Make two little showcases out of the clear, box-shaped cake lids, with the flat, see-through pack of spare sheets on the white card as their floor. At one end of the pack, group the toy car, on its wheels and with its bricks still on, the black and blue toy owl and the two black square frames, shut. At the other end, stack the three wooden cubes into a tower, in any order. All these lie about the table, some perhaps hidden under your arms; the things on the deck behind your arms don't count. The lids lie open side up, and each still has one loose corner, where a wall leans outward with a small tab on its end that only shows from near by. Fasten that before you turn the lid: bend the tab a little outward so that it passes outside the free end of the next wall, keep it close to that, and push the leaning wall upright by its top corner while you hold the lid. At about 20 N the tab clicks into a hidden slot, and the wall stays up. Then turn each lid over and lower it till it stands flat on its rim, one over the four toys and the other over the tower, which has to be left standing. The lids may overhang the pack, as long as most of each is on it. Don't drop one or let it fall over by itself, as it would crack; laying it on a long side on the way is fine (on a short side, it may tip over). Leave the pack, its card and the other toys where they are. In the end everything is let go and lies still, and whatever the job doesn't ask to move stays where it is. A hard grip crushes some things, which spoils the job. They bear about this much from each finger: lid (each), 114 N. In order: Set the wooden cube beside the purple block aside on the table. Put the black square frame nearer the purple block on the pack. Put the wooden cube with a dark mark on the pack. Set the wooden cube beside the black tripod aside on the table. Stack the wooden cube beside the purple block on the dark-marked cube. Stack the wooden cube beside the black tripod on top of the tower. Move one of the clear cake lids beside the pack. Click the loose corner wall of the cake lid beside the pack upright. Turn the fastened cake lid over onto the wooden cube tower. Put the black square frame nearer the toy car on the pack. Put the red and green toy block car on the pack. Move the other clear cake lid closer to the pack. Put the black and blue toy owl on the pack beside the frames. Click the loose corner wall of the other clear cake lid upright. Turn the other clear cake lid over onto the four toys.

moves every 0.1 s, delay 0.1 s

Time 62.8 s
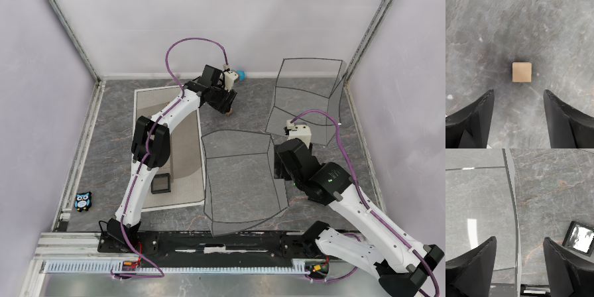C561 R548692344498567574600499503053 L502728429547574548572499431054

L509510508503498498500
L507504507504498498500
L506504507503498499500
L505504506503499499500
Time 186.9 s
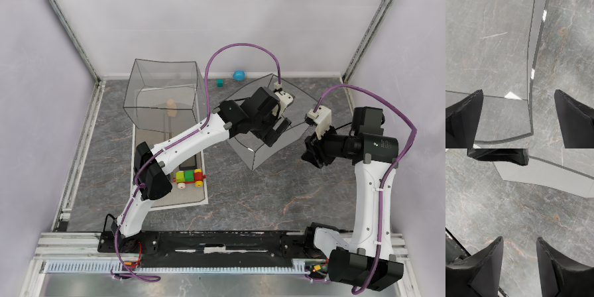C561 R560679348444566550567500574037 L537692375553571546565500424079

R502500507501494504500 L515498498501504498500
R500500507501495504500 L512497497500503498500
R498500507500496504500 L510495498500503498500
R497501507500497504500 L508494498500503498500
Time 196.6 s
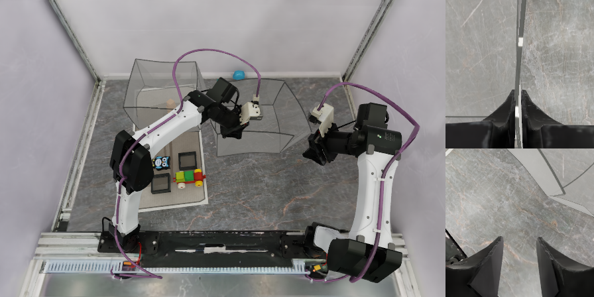C561 R561679350439564548561499579037 L512705378567575499499499400004

R498514499500489501500 L472487485498531492497
R498517500499489502500 L480494490498527491497
R498513500499491502500 L489502491497521493497
R497511499500490503500 L497507488496515494497
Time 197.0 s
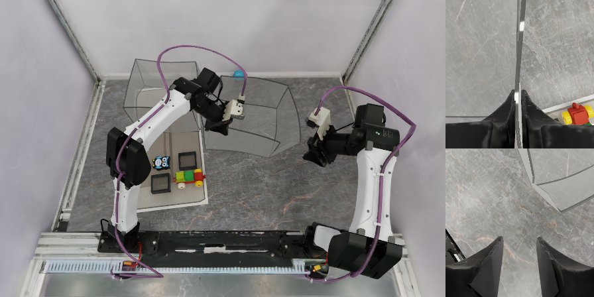C561 R562683350437565543555499583037 L504702379566574487480500402004

R497510499501489503500 L503505486496511493497
R496509499500491504500 L507499486497508492497
R496510499499491504500 L506501486496507492497
R496508498500492504500 L506502487496506493497
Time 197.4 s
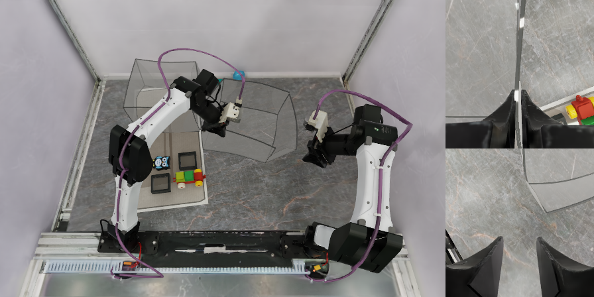C561 R562686351435566538548498588037 L502705378565574482474500403004

R496508498500492504500 L506502487496505493497
R496509498499493504500 L505502487495505494497
R496509499498493505500 L504503486495504494497
R496509499497494505500 L503503485494504495497
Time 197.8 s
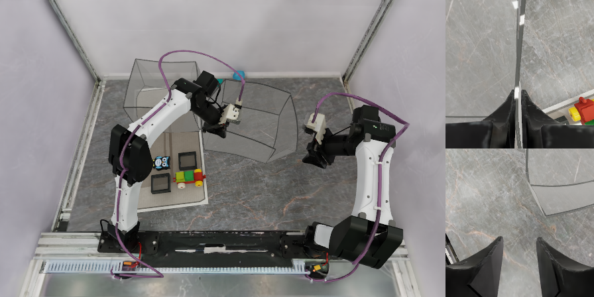C561 R562689351433566534542497591037 L503707379566573482473501404004

R496507499497495505500 L503503485494504495497
R496504498498497505500 L502501485495504496497
R496501497498498505500 L502501485495504496497
R496499497498499505500 L502501485495504496497
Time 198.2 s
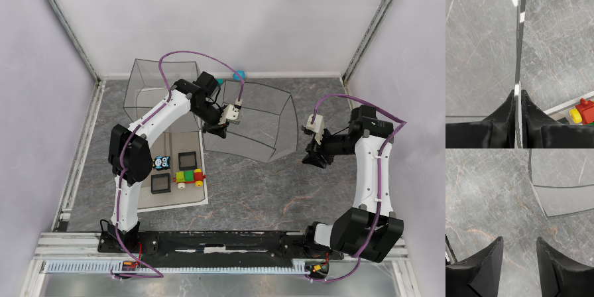C561 R562691351432566530538498592037 L503708379567572481472501404004

R496499497498499505500 L502500485495504496497
R496499497498499505500 L502500485495504496497
R496499498498500505500 L501499485495503497497
R497499498499500504500 L501498486495503498497
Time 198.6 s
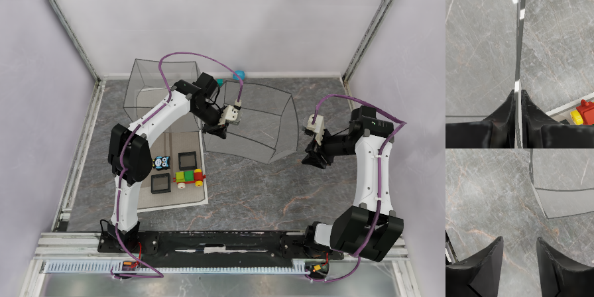C561 R562691351430565529538499593037 L503708378567571480471501404004

R498499499 L501498488495502498497
L502497491495501498497
L501497494496500499497
L501498495497499499497
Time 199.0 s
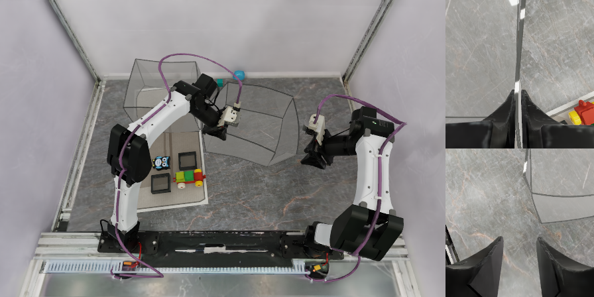C561 R561691351428563529538501593037 L503708377568570478469501405004

L501498496497499499497
L501498496
L501498497
L501498497
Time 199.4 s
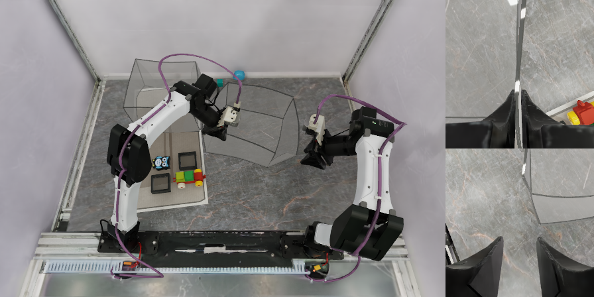C561 R561691351428563529538501593037 L503708376568570478469500405004

L501498498
L500498498
hold
hold
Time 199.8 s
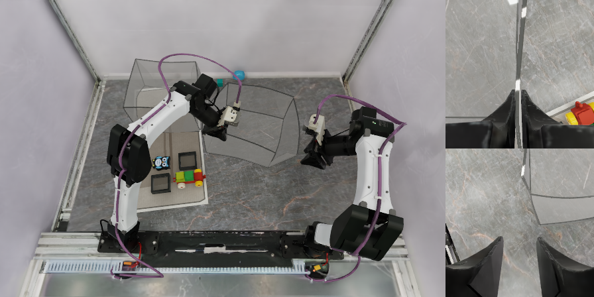C561 R561691351428563529538501593037 L503708376569569477470499405004

hold
hold
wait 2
R501507512499496497500
R501514523499493495500
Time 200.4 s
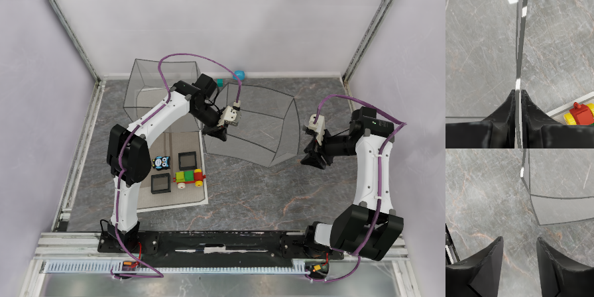C561 R561691351428563528538502593037 L503707376569569477470498405004

R494521525498493490500
R486523522500495485500
R480523517502498486500
R478527515502502490500
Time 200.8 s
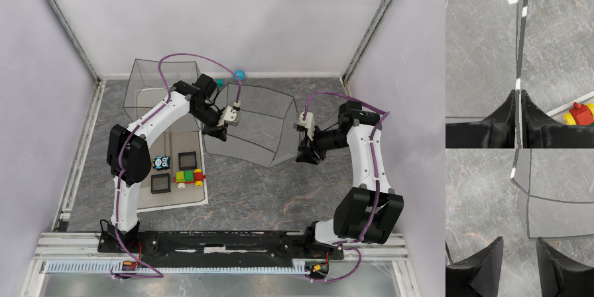C561 R557698356429568519530505595037 L503707376569569477470498405004

R486522512503504494500
R492513510505505495500
R495501501507504496500
R494496491507503497500
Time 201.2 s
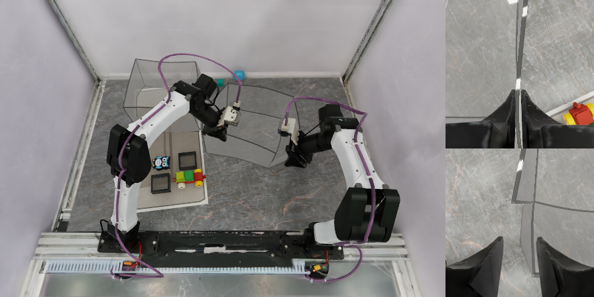C561 R552707356432572517531507595037 L503707376569569477470498405004

R493494482505502497500
R494495479504502497500
R497496482502502497500 L501501503
R499497485501502498500 L501502504
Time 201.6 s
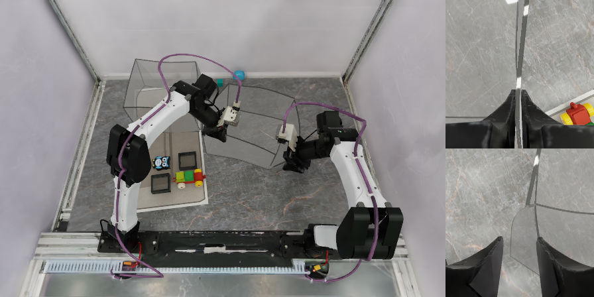C561 R549706351433571520531502595038 L503707375569568475469497405004

R505491491 L501501504
R510485493 L500501505
R519475494 L500501504
R526464497 L500501504
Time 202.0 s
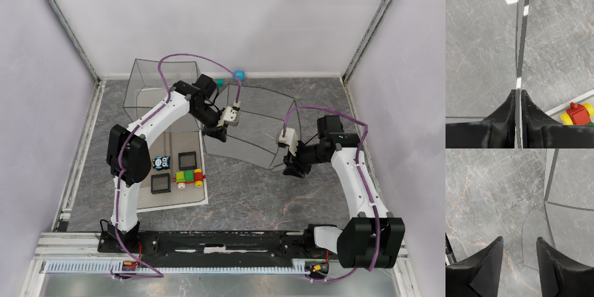C561 R551704347434572520533504594038 L503707375569568475469497405004

R531469501504501504500 L501502504
R531482502505501510500 L500502503
R529501503505502516500 L500502503
R525509509508503519500 L499502503
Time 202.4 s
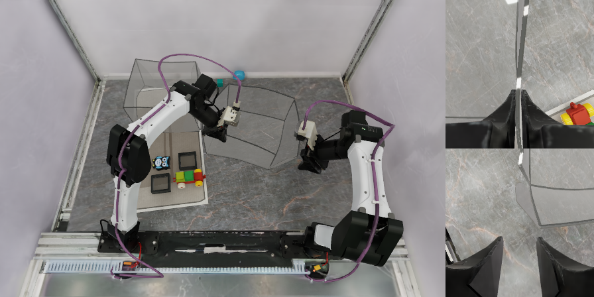C561 R562698349433569527539502592038 L503707375569568475469497405004

R513518514511503520500 L500502503
R505525517512503520500 L500502502
R493524519513503516500 L500502502
R487521523514504511500 L500502502
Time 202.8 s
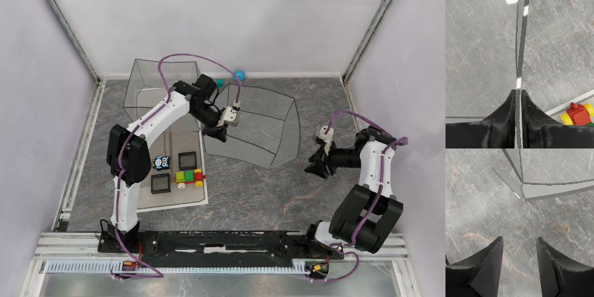C561 R568708351422553535545508589038 L503707375569568476470497405004

R481507523512503506500 L499502502
R477495523510502503500 L499502502
R474480523509501501500 L499502502
R472476520507502502500 L499502501
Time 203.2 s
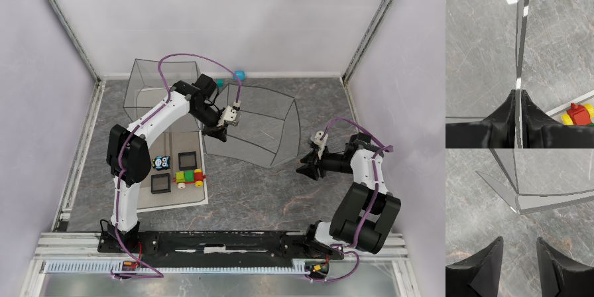C561 R563713355421548539546505588038 L503707375569568476470497405004

R473478516504503502500 L499502501
R476482514502503502500 L499502501
R484486512502503501500
R489489513501505500500
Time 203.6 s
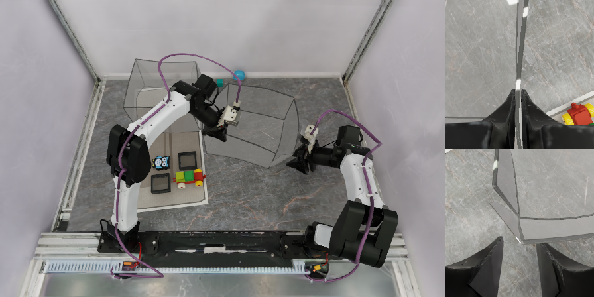C561 R553707358420544540546503589038 L503707375569568476470497405004

R493491512501506500500
R495492511502505499500
R497492510502509499500
R499493509502513500500
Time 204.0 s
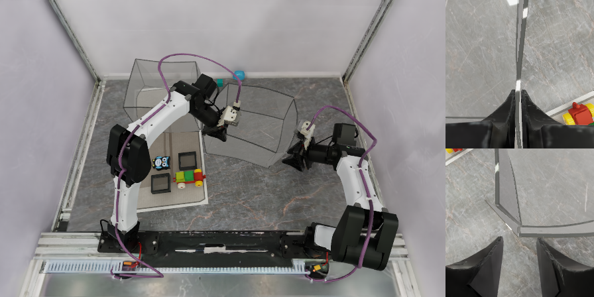C561 R551707360420544542549506587038 L503707375569569477470498405004

R499493508502516500500
R499490510502518501500
R500489513502519501500
R501489514502519501500
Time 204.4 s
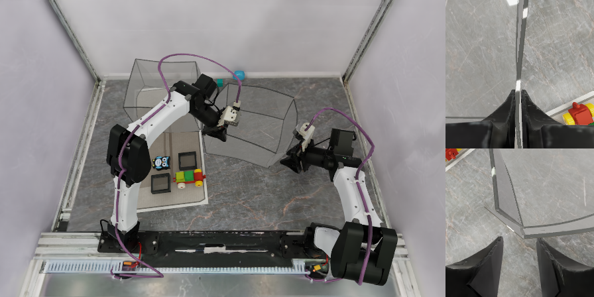C561 R550707359425544550559508581038 L503707375569569477470498405004

R502489515502520502500
R502488515502520502500
R502488515503521502500
R502487515503521502500
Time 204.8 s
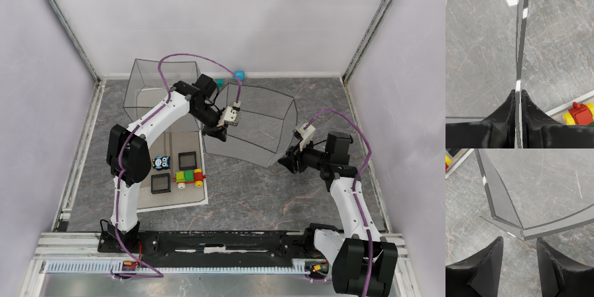C561 R549707359433544559570512570038 L503708375569569477470498405004

R503487515503522502500
R504486516503522502500
R505486516504523502500
R505485516504523503500
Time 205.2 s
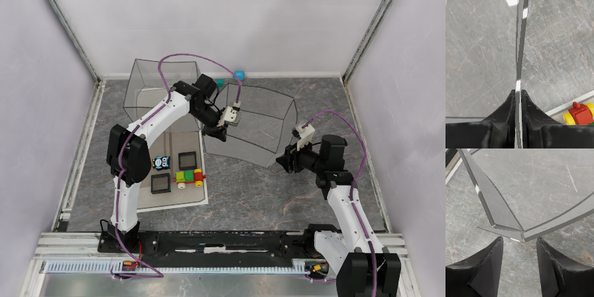C561 R548707360442545568580515558038 L503708375569569477470498405004

R506485515505518502500
R507485514506514502500
R507485514507510501500
R505485513508507500500
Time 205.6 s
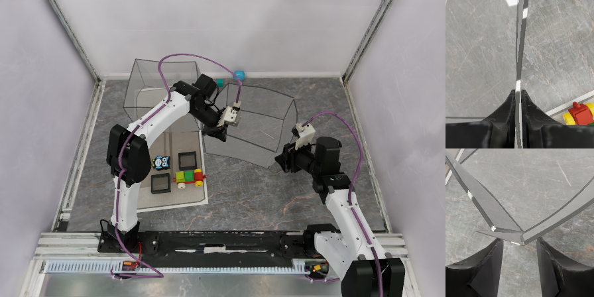C561 R548707361450546573586517548038 L503708375569569477470498405004

R504484512508505500500
R503484511508504500500
R502485510508503500500
R501486509507502500500
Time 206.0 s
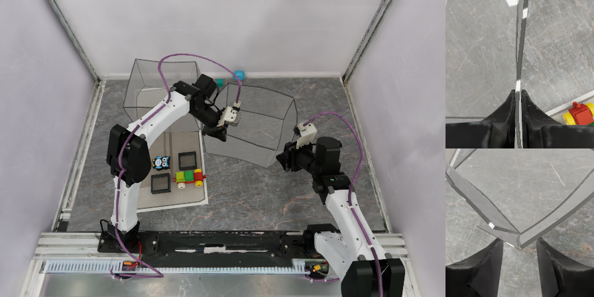C561 R550706362453545576588517544038 L503708375569569477470498405004

R500490506505501500500
R500494504
R500495503
R500495503
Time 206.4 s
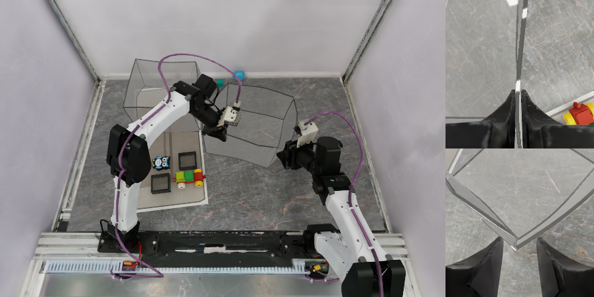C561 R550704363454543578589515544038 L503708376569569477470498405004

R500496502
R500497501
R499497501
R499497501
R499497501
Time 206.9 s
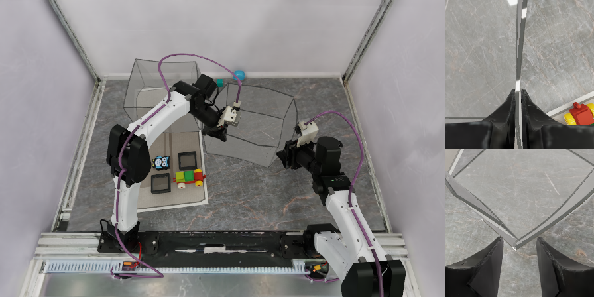C561 R550704363454542579589515544038 L503707376569569477470498405004

R500498501
R500498500
R499498500
R499498500
R499498500
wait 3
R498498501501501499500
R496498501501502498500
R494498502501504498500
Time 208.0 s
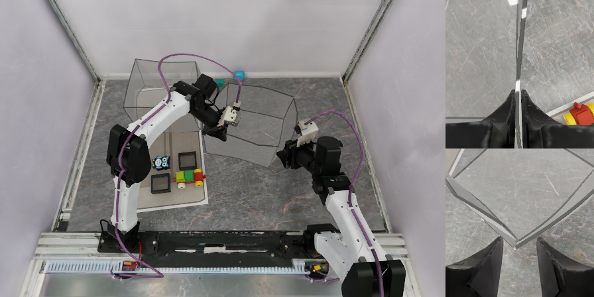C561 R549704364454542579589514544038 L503707376569569477470498405004

R495498502501505497500
R497500503500506497500
R497500503501505498500
R497500502500504499500
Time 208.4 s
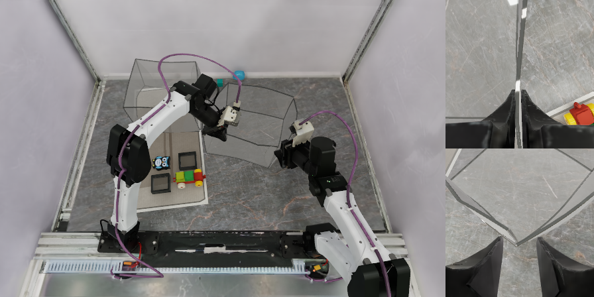C561 R548703364459542581591510541038 L503707376569569477470498405004

R498499502
R495499501500500502500 L505500496499501499497
R492498501500498503500 L509501494498503498497
R489498500500496503500 L512501491497504497497
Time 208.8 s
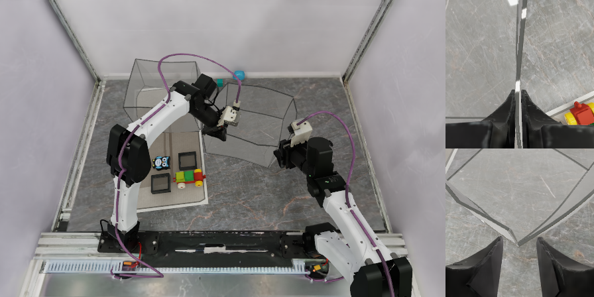C561 R547703364461542582591508540038 L503708376569569477470499405004

R486497500500495504500 L516502488497505496497
R483497499500494505500 L520503485496506495497
R480497499500492506500 L523503482495507494497
R477496498500491506500 L527504479494508493497
R475495497501490507500 L530504476493509492497
R472494496501488508500 L534504473492510491497
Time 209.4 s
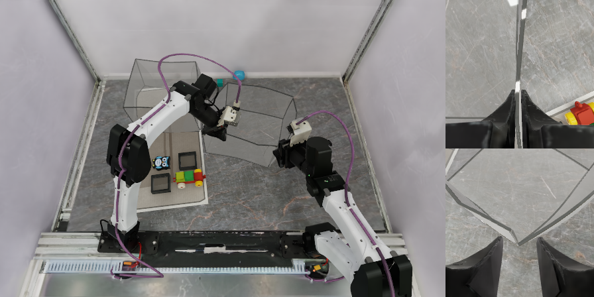C561 R547704365461542582592509539038 L503708376569569478470499405004

R470493495501487509500 L537505469491511490497
R467493494501485509500 L540505465490512490497
R464492493501484510500 L542506462489513489497
R461491492501482511500 L545506459488514488497
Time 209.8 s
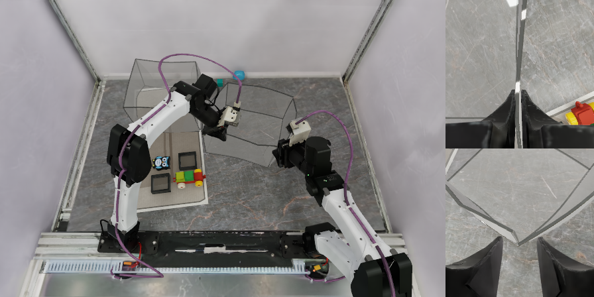C561 R547704365461543582592509539039 L503708376568570478470499405004

R459489491502481512500 L548506456487515486497
R456489490502480512500 L551506452486516486497
R458489489501480512500 L553507450485517485497
R458489488501480512500 L553507450485517485497
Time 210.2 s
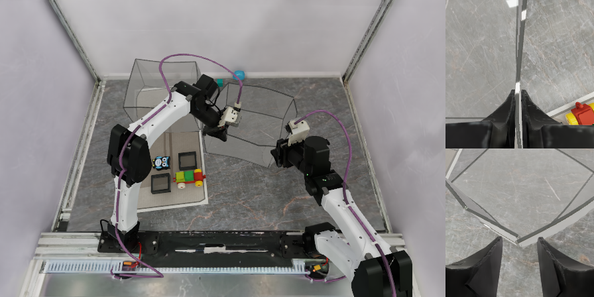C561 R545704365459542581591510541039 L503708376568570478470499405004

R458489488501480512500 L553507450485517485497
R458489488501480512500 L553507450485517485497
R458489488501480512500 L553507450485517485497
R458489488501480512500 L553507450485517485497
R458489488501480512500 L553507450485517485497
R458489488501480512500 L553507450485517485497
R458489488501480512500 L553506450485517485497
R458489488501480512500 L553506450485517485497
R458489488501480512500 L553507450485517485497
R458489488501480512500 L553506450485517485497
R458489488501480512500 L553506450485517485497
R458489488501480512500 L553506450485517485497
R500500500500500500500 L500500500500500500497
hold
R499500499 L502500498
R498500499 L504500498
R503496491 L504499498
R508492484 L504498497
R510490480500499500500 L504498497
R510499481497500499500 L504498497
R509512481492500498500 L504498497
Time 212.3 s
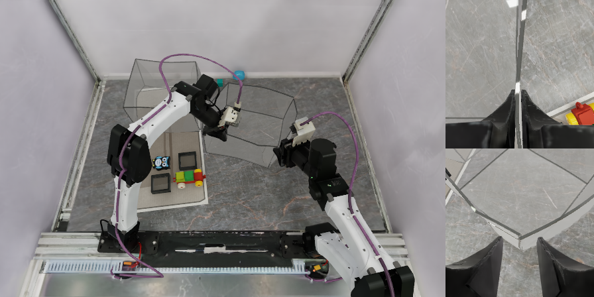C561 R546696363458534584591509541039 L503708376568570478470499405004

R509522481489500497500 L504497497499501498497
R510522481489500497500 L504497497
R510518482490499497500 L503497497
R509518483491499497500 L503497497
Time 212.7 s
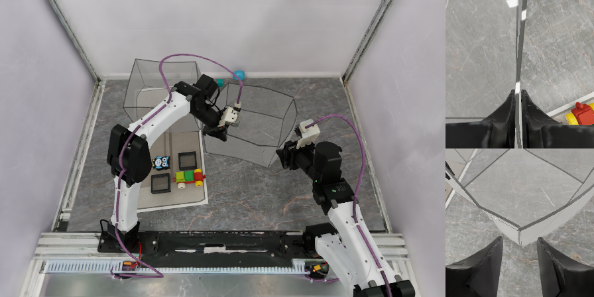C561 R549694360459533585591509541039 L503708376568570478470499405004

R508518484490499497500 L503497497
R507518483491499497500 L503496497
R506518485491499497500 L503496497
R505518487491499497500 L503497497
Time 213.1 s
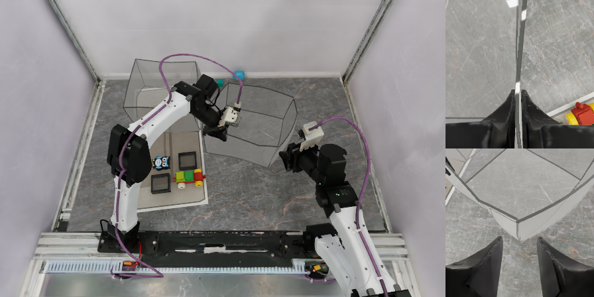C561 R550694358459534585591509540039 L503708376568570478470499405004

R503519490491499498500 L503497497
R502520491490499498500 L503497497
R502520492491500498500 L503497497
R503520492491500498500 L501497499
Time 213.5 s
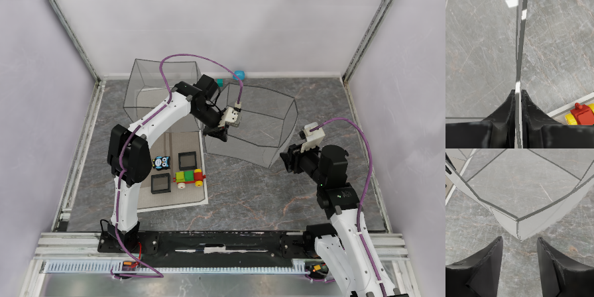C561 R550694357459534584591509541039 L504708375568569477469499405004

R503518493492500498500 L500498501
R502515494494500498500 L499498502
R501510496496500499500 L499498502
R500506497 L499498502
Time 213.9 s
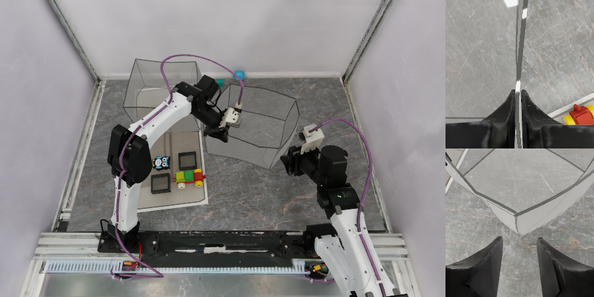C561 R551697356460539583591509540039 L504708375568569476469498405004

R500504499 L499498502
R500503499 L499498502
R499503500 L499498502
R499502500 L499498502
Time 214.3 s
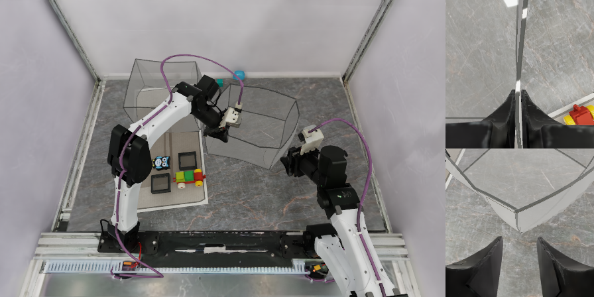C561 R551697355460540582591510540039 L504708375568569476468498405004

R500503500 L500498501
hold
hold
hold
hold
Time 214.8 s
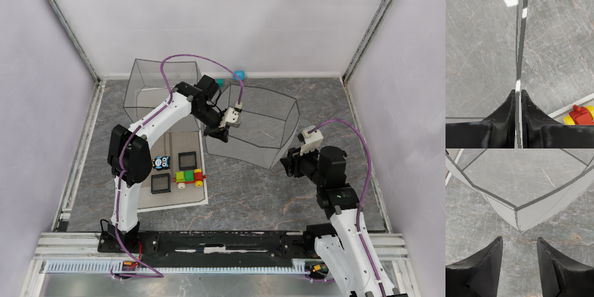C561 R551698355460541582591510540039 L504708375569569476468498405004

hold
hold
hold
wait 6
R502496495504494496461
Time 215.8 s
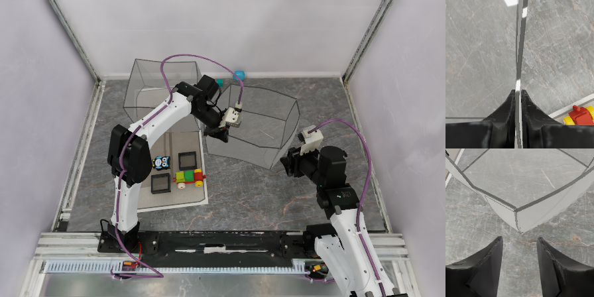C561 R551698355460541582591510540039 L505708375569568476468498405004

R505493490509489493461
R510495491513485489476
R513500492514484487500
R513508496514483485500 L499500500
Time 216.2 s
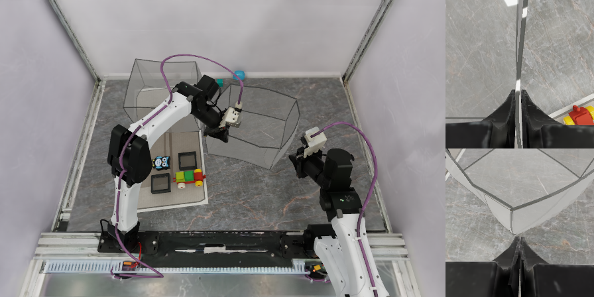C561 R554695354457535583589500546000 L505708375569568476468498405004

R512512500513482484500 L498500499499500501497
R512512503515482484500 L498498498
R511508505517481484500 L497497497498500502497
R512508506518481484500 L498492500499499501497
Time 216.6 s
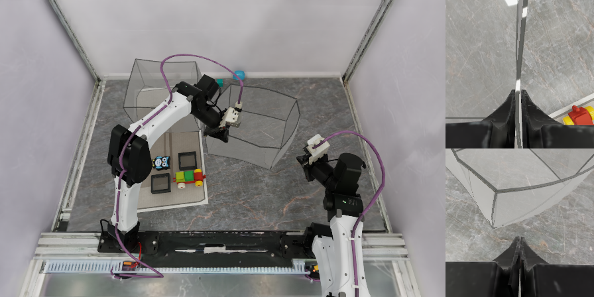C561 R561699355453532582582482554000 L505707374569568475468498405004

R511508505518481484500 L499488503
R511508505518482484500 L503485506503495501497
R511508505518482484500 L506483509505492501497
R511509504517482484500 L510487502506489501497
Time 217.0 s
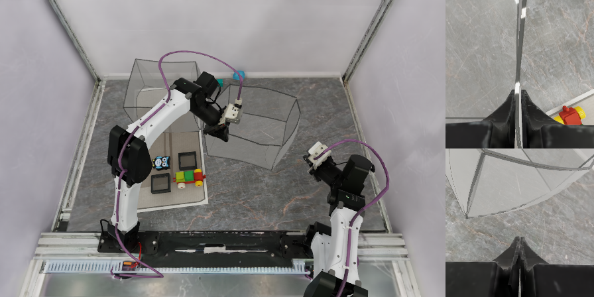C561 R567703357447529580570462560000 L505703373570566474470493405004

R512509504517483485500 L513485494509487500497
R510510503516483486500 L514489481509486501497
R509508502515484487500 L515493476510485502497
R504504500512486490500 L513497487510486502497
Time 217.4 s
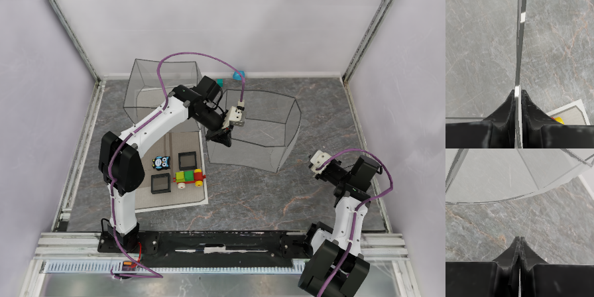C561 R573708359442528577556446562000 L507699364572565477478490403004

R505500501512487492500 L512502491510485502497
R506498502512488493500 L512504491511485502497
R506499502509490495500 L510506493511486503497
R506500502508491496500 L512504489512486501497
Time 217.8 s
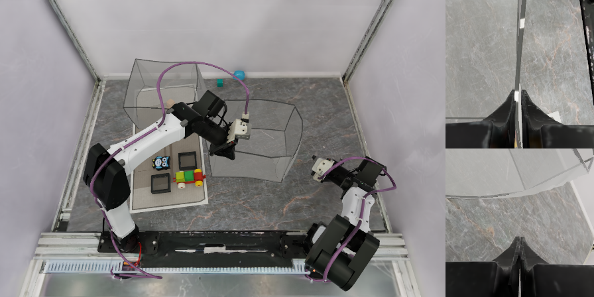C561 R577712361438527573543434561000 L510699352572567482486488402004

R505497501507492497500 L513501493513486499497
R505496501506493499500 L510504499512487499497
R500495499504495502500 L510505504512488499497
R495494497502496503500 L510507510512490499497
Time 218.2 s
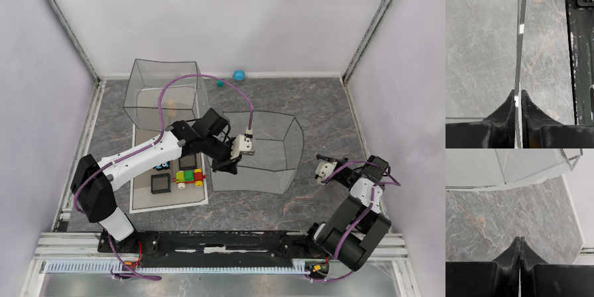C561 R581713363436528571534427559000 L512700341572568485491488401004

R493492495501497505500 L508511511512491500497
R494493496500498506500 L506511514512492500497
R494493496499498506500 L505512516511492500497
R495493496499499507500 L504510517510493500497
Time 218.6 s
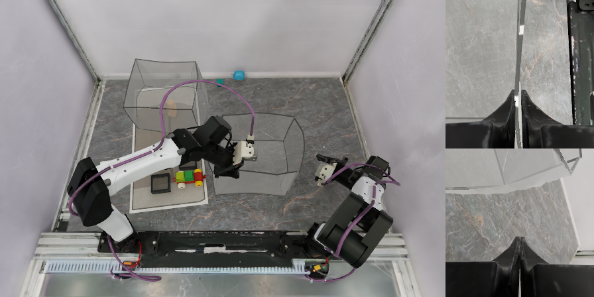C561 R581713363435527571531425558000 L513702338573567490494491401004

R495494497498499506500 L503512517509493501497
R496496497498499505500 L502514517508494501497
R497498498498499503500 L502515517508494501497
R498500498 L501517517508495502497
